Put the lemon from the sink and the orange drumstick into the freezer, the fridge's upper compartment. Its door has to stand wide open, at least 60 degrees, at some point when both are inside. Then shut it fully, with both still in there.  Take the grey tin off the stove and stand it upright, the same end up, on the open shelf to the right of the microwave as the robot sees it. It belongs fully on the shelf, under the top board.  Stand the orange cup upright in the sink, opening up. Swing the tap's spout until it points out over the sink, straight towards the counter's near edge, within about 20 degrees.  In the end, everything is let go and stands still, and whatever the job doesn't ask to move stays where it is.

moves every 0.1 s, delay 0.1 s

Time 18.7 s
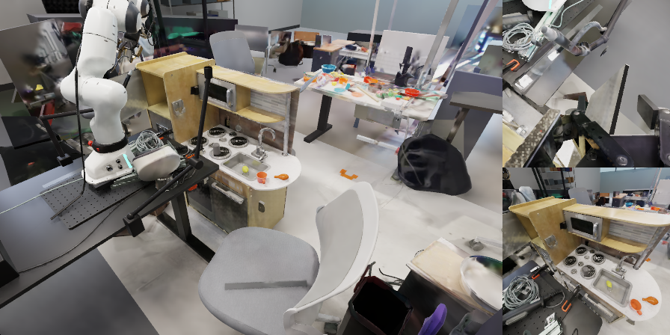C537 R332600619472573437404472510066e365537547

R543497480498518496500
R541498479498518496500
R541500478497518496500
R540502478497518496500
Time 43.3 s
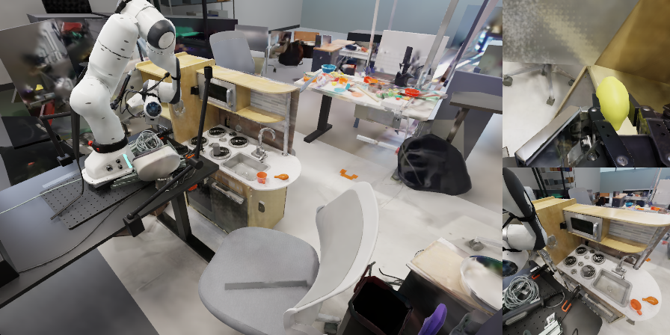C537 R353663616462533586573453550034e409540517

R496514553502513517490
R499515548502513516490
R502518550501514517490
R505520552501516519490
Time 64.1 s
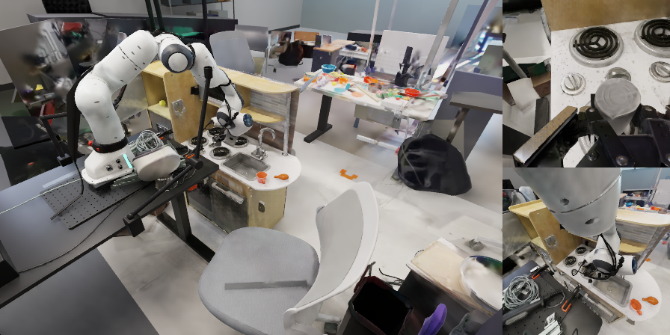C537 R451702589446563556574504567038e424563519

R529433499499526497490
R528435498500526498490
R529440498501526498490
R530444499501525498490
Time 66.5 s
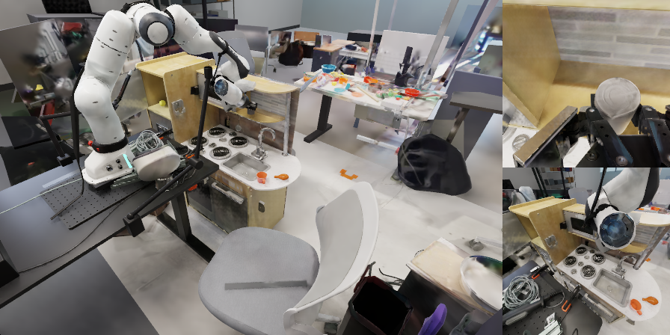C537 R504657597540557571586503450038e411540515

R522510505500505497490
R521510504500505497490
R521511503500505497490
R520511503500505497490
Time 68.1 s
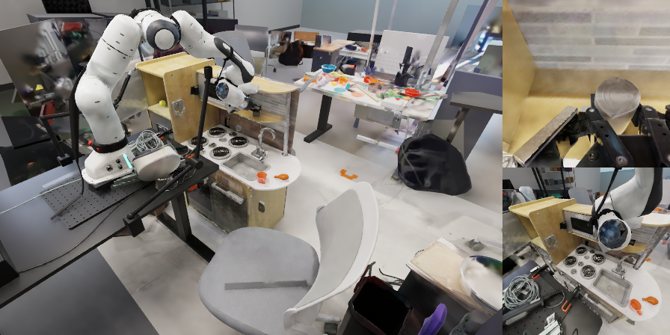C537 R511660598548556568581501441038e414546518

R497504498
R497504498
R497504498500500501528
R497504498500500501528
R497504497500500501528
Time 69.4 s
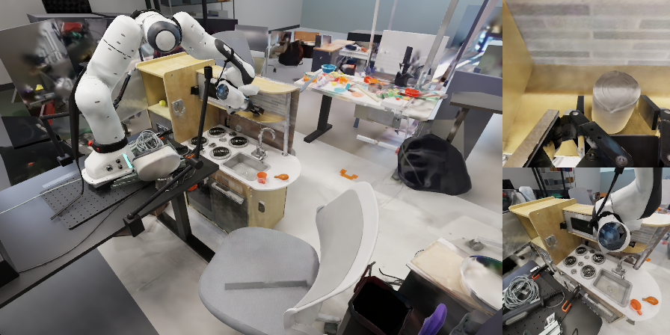C537 R512662598549556567581501441066e415547518

R497498500
R496500499
R490494490498498503500
R485487482496496504500
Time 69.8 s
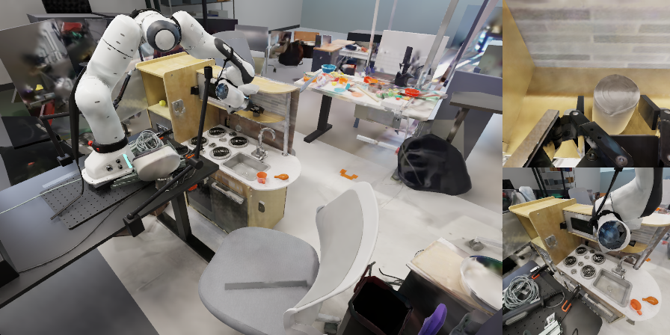C537 R511661598548556567581501441066e414545517

R481483469493495506500
R479482460490496508500
R482486466491498507500
R485495464491498507520
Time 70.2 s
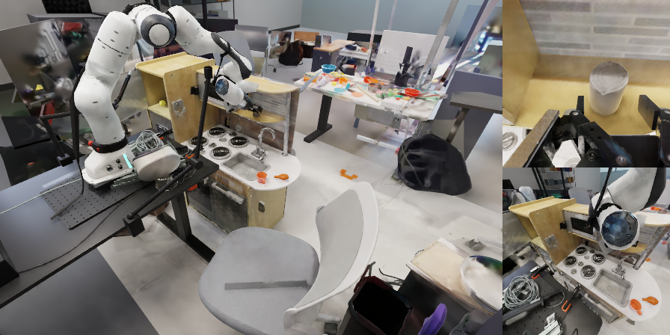C537 R507657589543563565584500445066e411540513

R488505461489498507520
R491512458488498508517
R496518456488498508508
R500520456488499508500
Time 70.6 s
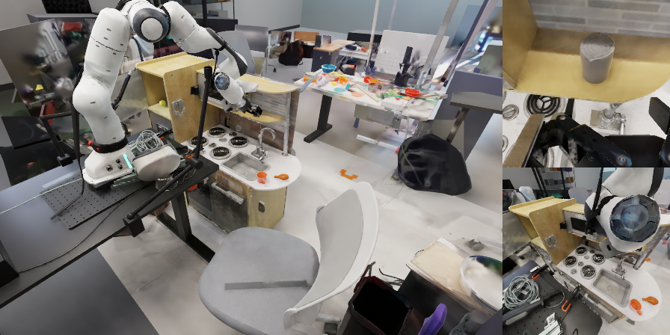C537 R504659579537570561585500448086e409536510

R503523456487499507500
R503517468490499506500
R504519471490499505500
R505522472490499506500
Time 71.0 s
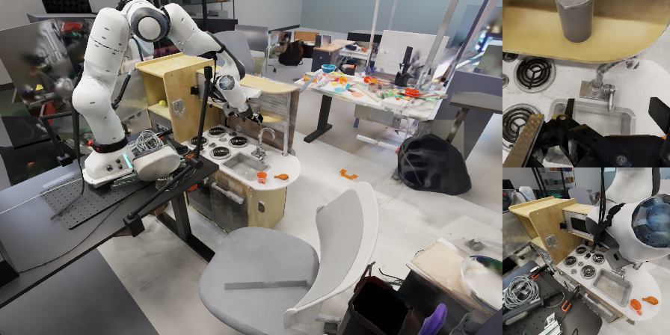C537 R505665566532579552586499450085e409536509

R507527469489498507500
R507524477491499506500
R509528476490499506500
R511531475489499506500
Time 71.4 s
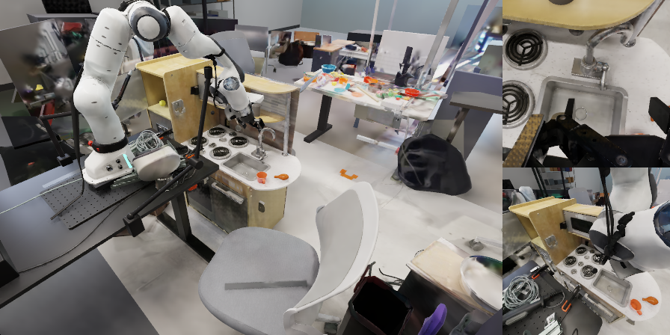C537 R505670556527585545587498451085e410537509

R513535472488498506500
R514529480491499505500
R517531479490499504500
R519533478489499505500
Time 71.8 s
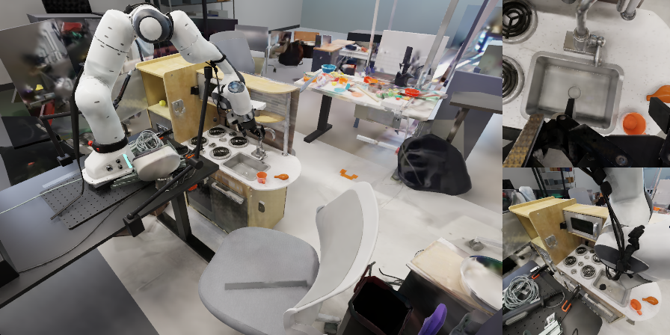C537 R506679546521591535588498453085e412541512

R520537474487498505500
R519531481489499504500
R520534480489499504500
R520535479488498505500
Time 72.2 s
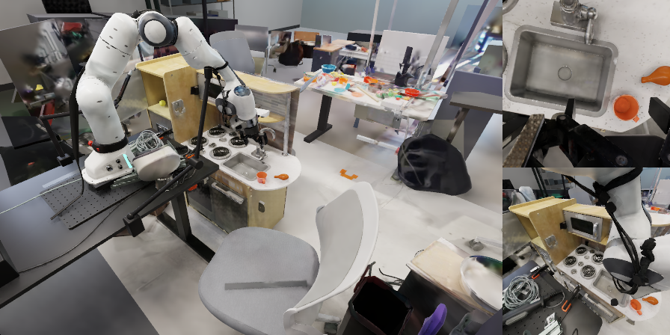C537 R507685538517595527589497454085e415545515

R521536476487498505500
R520533480488498504500
R519531483489499503500
R517528487490499503500
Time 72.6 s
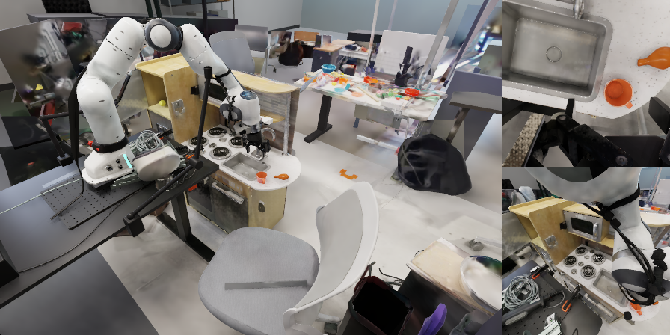C537 R510693529512598516590497456085e418551519

R516524490491499503500
R515521492492499502500
R514519493493499502500
R513517494494499502500
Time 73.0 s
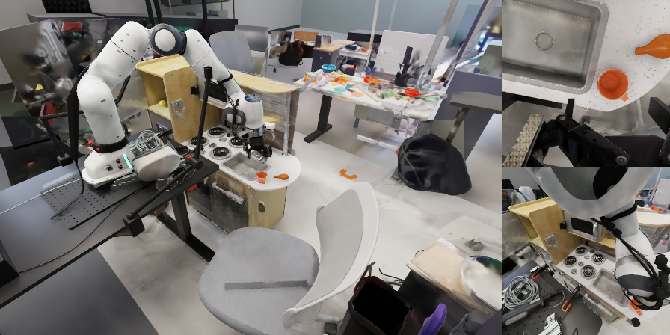C537 R512697526510599511590496457085e420556521

R512516495494499502500
R512516495494499501500
R511516496494499501500
R510515497495499501500
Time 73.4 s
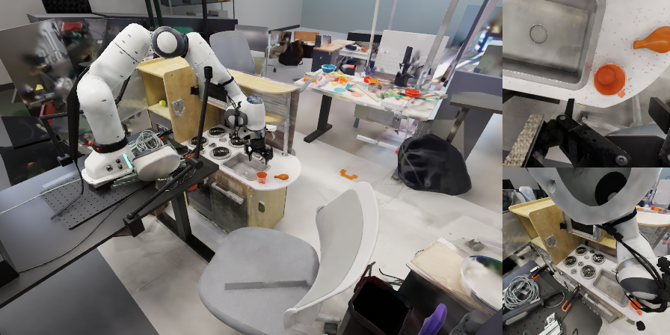C537 R513700523508599508590496457085e421558522

R510513500496499501500
R510511501496499501500
R509509502497499501500
R509508502497499501500
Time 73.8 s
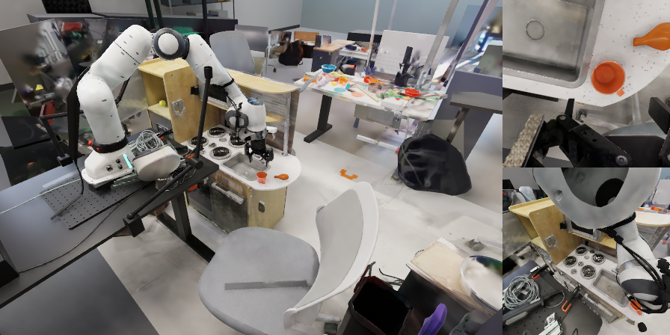C537 R513701523508600506590496457085e421560523

R508508502497499500500
R508508502497499500500
R507508502
R505507502
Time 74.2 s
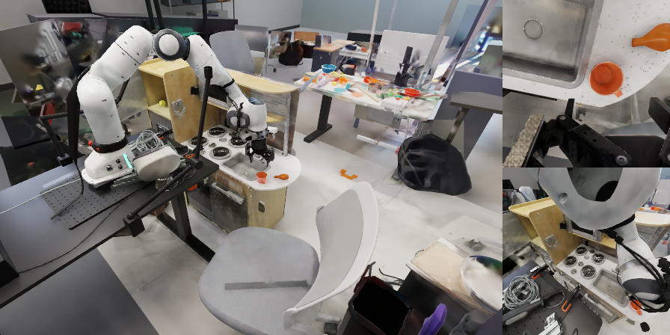C537 R514702523507600504591495458085e422561523

R503504501
R501501501
hold
R499497501
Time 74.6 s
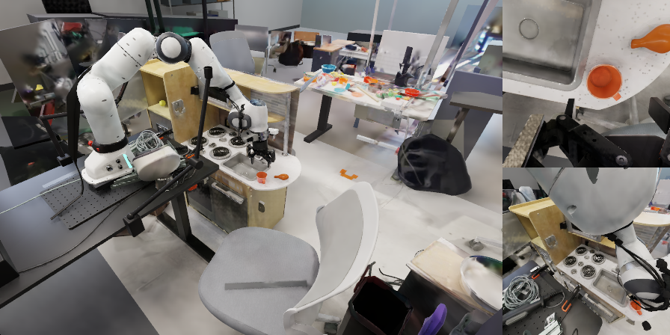C537 R515704523508600503591494458085e423563523

R499498500
R498498500
R498498500
R498498500
R498498500
R498498500
R498498500
R498498500
R498498500
R498498500
R498498500
R498499500
hold
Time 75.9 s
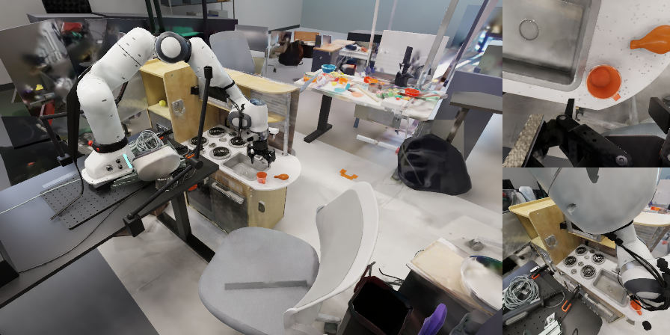C537 R515703523508600503591494458085e422563523

hold
hold
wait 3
R502515501499499501500
R503529502497498501500
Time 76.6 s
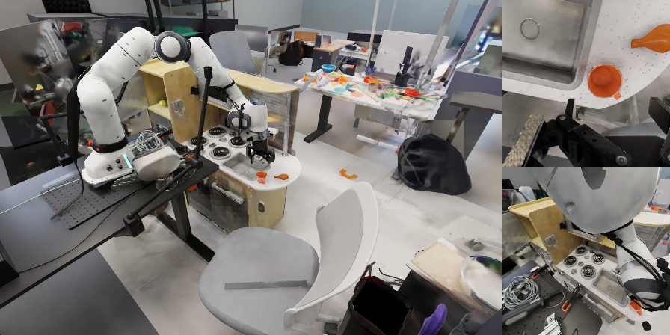C537 R515703523507600503591495458085e422563523

R503529501497498501500
R507537500496497501500
R510539500496497500500
R512535500496497500500
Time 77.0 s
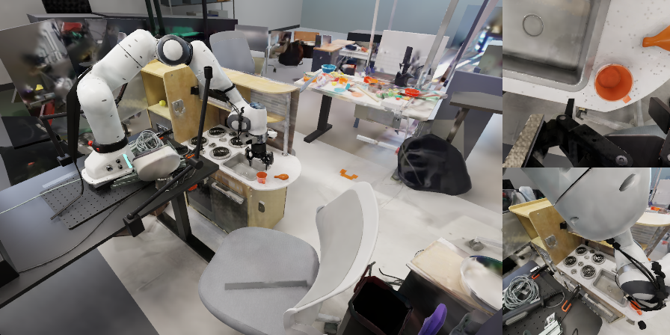C537 R513709524505600502591497459085e423566524

R513533500496497499500
R513530500497497499500
R513527500497498499500
R513521500497498499500
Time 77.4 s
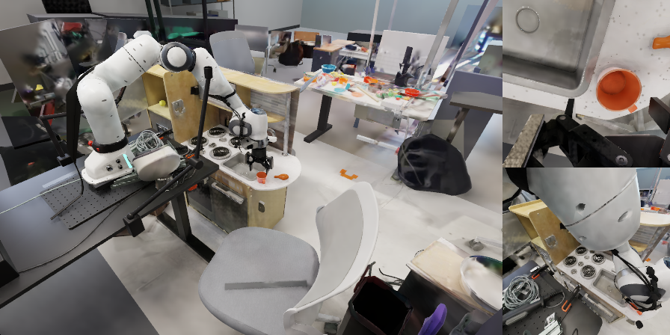C537 R513717524504600500592497462085e425573525

R512519499497498499500
R511518499497498499500
R510519498
R510517498
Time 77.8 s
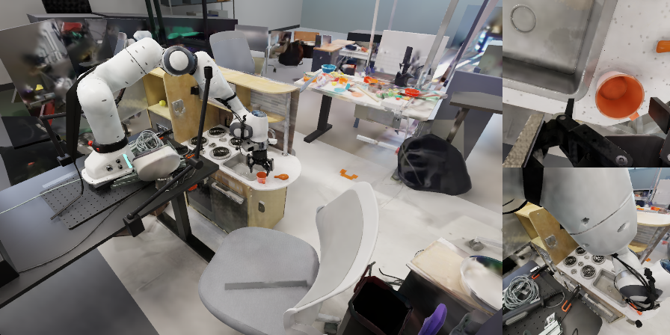C537 R514719524504600500593496463085e426576526

R510518498
R510518498
R509516498
R509514499
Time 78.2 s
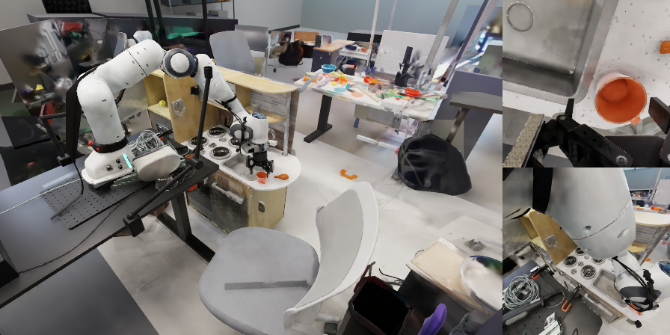C537 R514722524504600499593496463085e426578526

R509512499
R509510500
R508510499
R508510499
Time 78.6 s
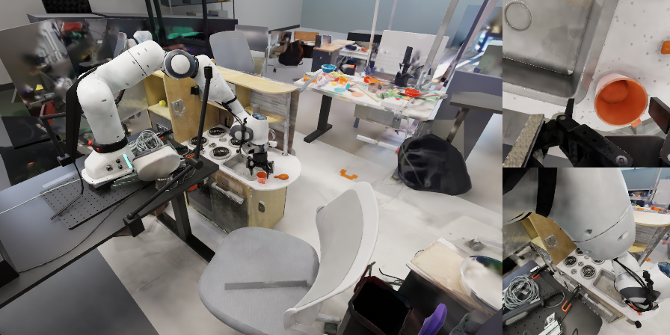C537 R514723524504600499593496464085e427579526

R507509499
R505507499
R504504498
R502500498
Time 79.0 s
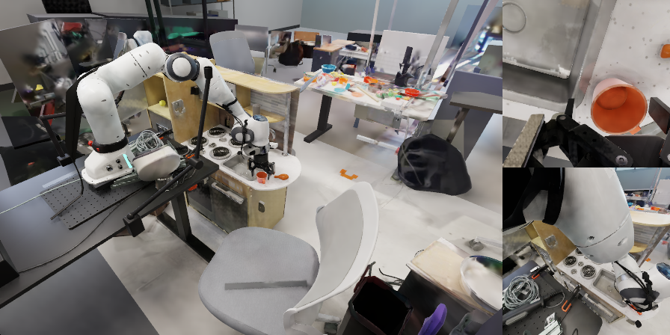C537 R516725524504600498593495464085e427582526

R501498498
R500497499
R499497500
R498498501
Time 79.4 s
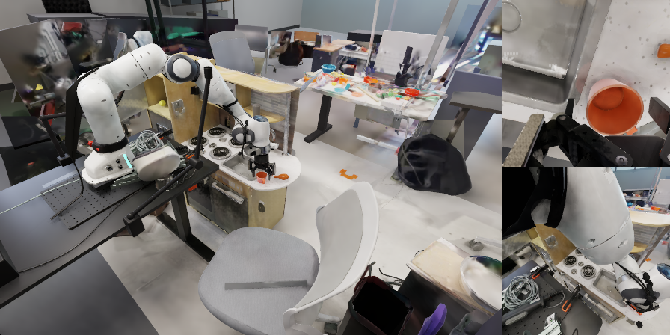C537 R517725523505600498593495464085e427583526

R497498501
R497498501
R497498501
R498498500
R498498500
R498499499
R497499499
R497499499
R498499500
R498498500
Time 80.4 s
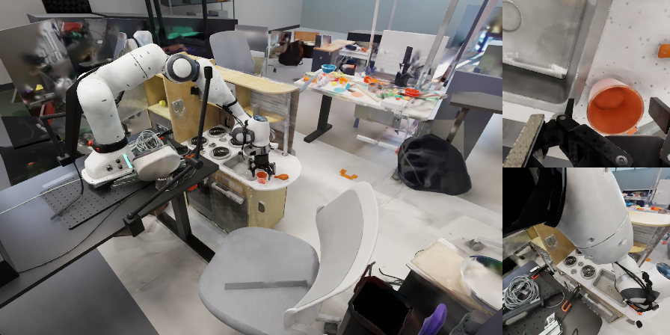C537 R517725523505600497593495464085e427583526

R499498501
R499498501
hold
hold
hold
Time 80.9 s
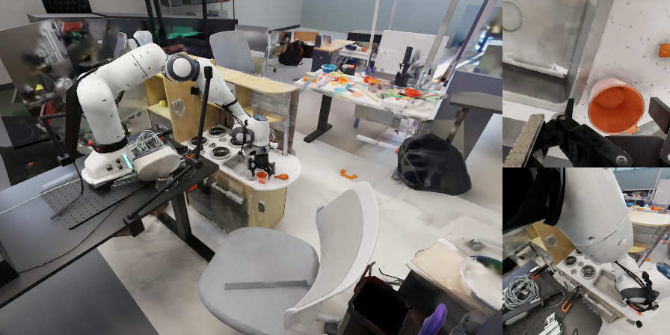C537 R516725523505600497593495464085e427582526

hold
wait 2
R500500500500499500460
R500500500500499500460
R500500500500499500460
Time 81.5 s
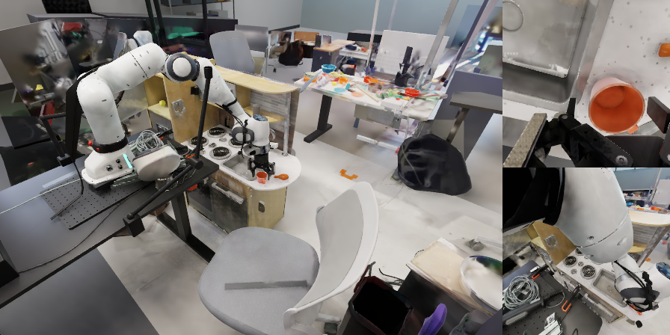C537 R516725523505600497593495464078e427582526

R500500500500499500460
R500500500500499500460
R500501500500499500460
R500501500500499500460
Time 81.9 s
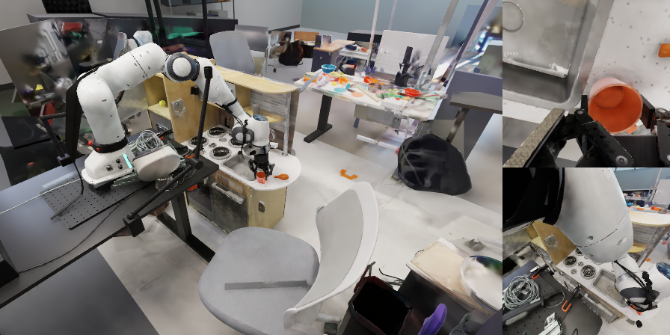C537 R516725523505600497593495464058e427582526

R500501500500499500460
hold
hold
hold
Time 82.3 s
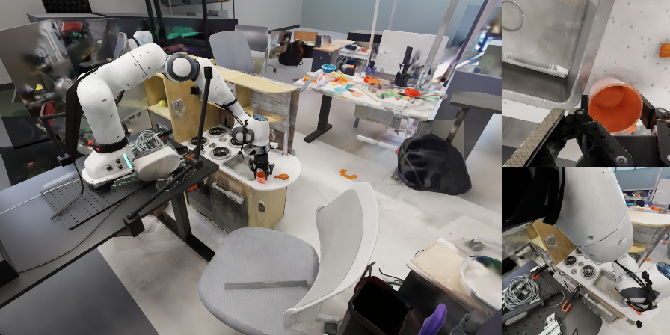C537 R516725523505600497593495464058e427582526

hold
R501494500
R501487500
R500480500
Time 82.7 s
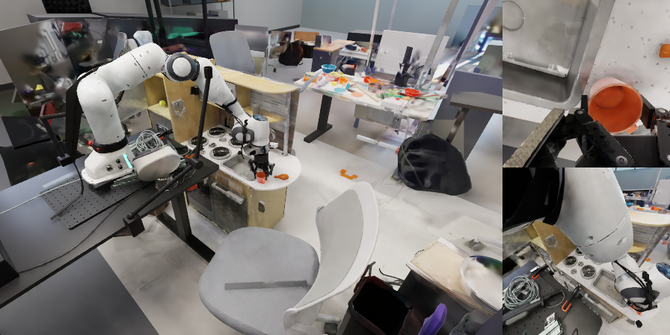C537 R516724523505600497593495465058e427581526

R500475500501500500490
R498470501
R497466501502499500490
R496474501
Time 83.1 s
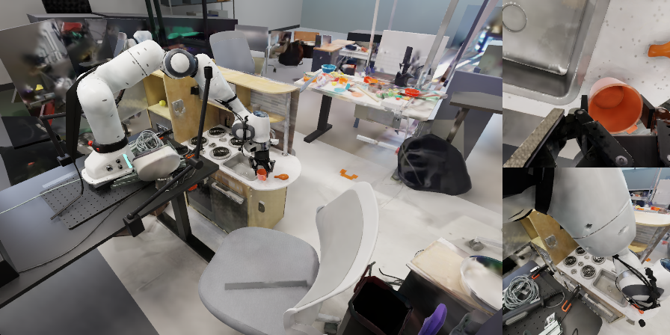C537 R517719524505600498594494465058e426578527

R495482501
R495491500
R496496499
R498498500
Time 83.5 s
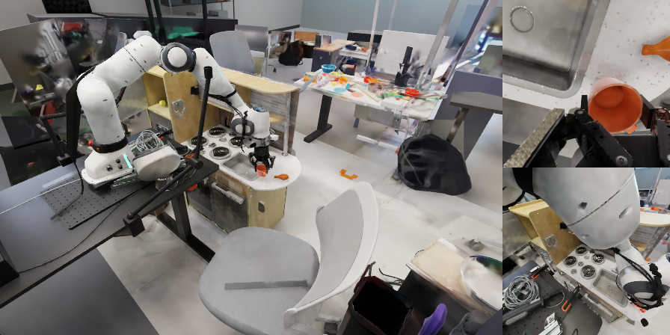C537 R516714524505600499594495466058e425573526

hold
R501497500
R501497500
R501498500
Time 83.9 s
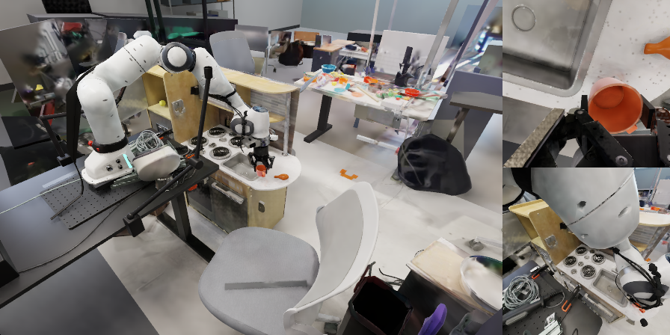C537 R516714524505600499594495466058e425573526

hold
hold
hold
hold
R491504512
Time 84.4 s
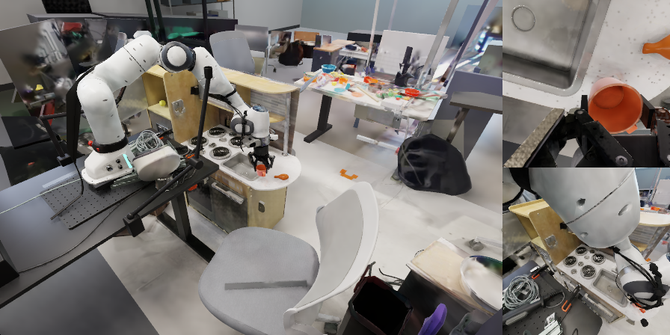C537 R516713524505600499594495466058e424572527

R483508524501499500490
R475510534
R479509530
R479511530501498498490
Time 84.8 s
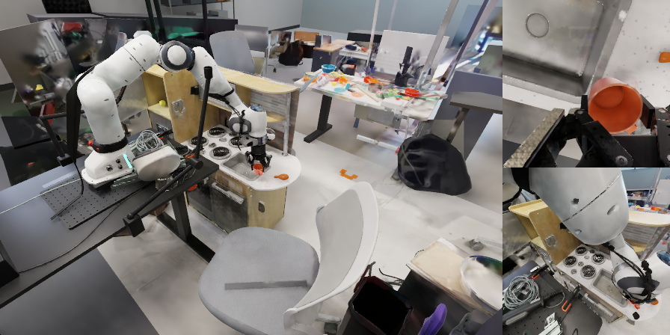C537 R511715530503600499594497467058e423572530

R479514529
R477517531
R482514525
R483518525500500498490
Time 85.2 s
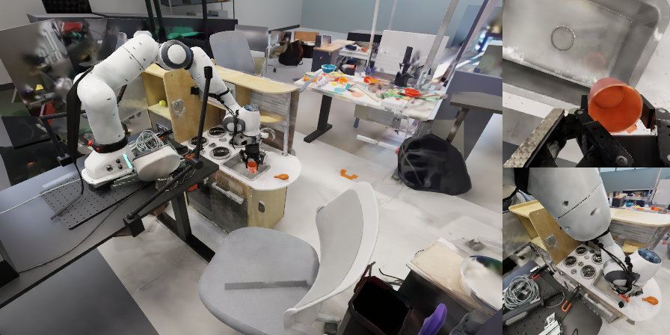C537 R503719539503600500595497470058e420572534

R483524524
R482529526500501497490
R481537525499501497490
R482541524498501497490
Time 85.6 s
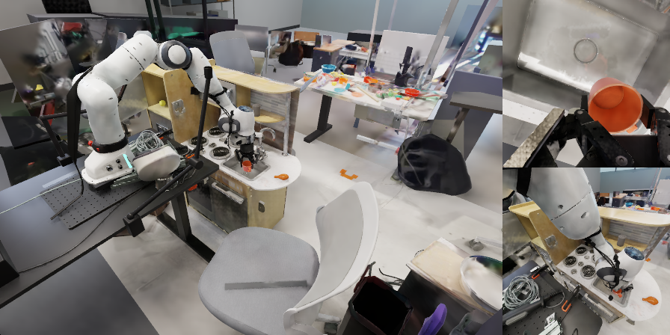C537 R496723546502600501596498472058e417574538

R489534516498502497490e501525508
R493532515499502496490e502525506
R497529514499502496490
R501525511499502497490
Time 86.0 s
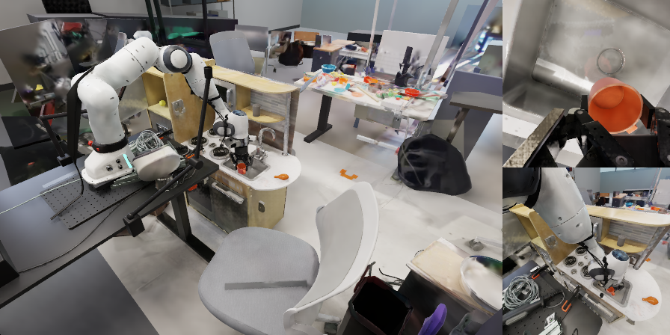C537 R489731551502600499596498473058e416578542

R502524512499501497490
R503523512499501497490
R503522512499501497490
R504521511499502497490
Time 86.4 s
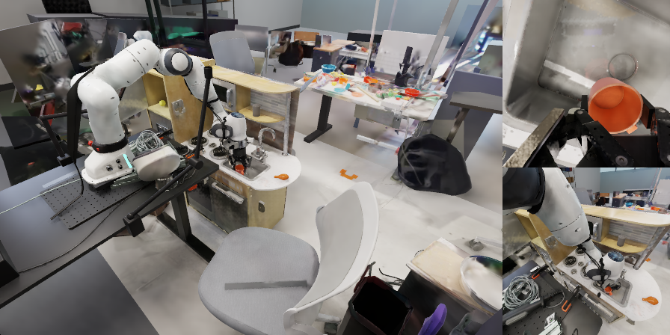C537 R486735553502600499596498474058e415581543

R505520510499502497490
R505519510499502496490
R505518509499501496490
R505518509499501497490
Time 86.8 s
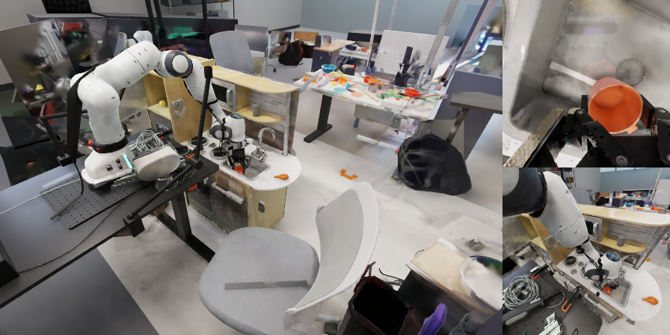C537 R485738555502600498596498474058e415583545

R505517508499502497490
R507515507499502497490
R508513505500502497490
R509512504500502497490
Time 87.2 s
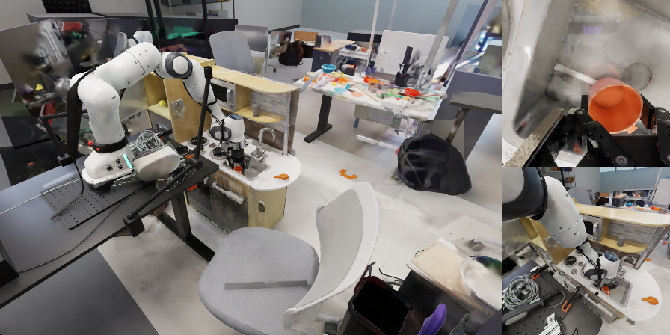C537 R484740556502600497596497474058e414585545

R509511504500502497490
R509510504500502497490
R507510503
R505508502
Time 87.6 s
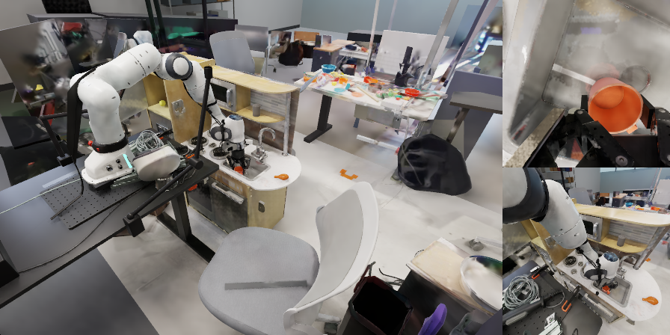C537 R485741557504600497596496473058e414586546

R503505501
R501505500
R501505500
R500505500
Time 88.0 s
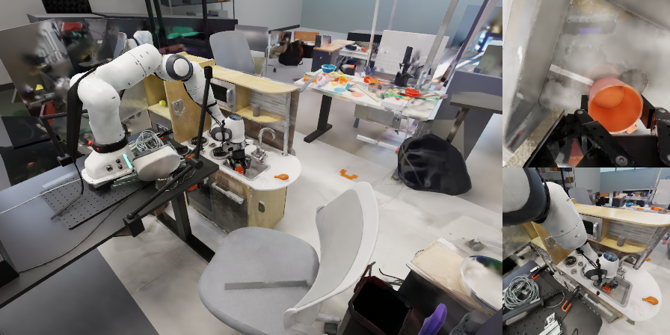C537 R486741557505600497596495472058e414587546

R500505500
R500505500
R500505500500500500518
R500505499500500500518
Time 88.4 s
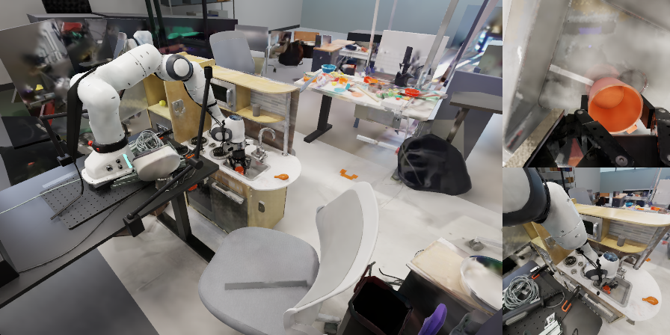C537 R486741558505600497596495472058e414587545

R500505499500500500518
R500504499500500500512
hold
R501498501
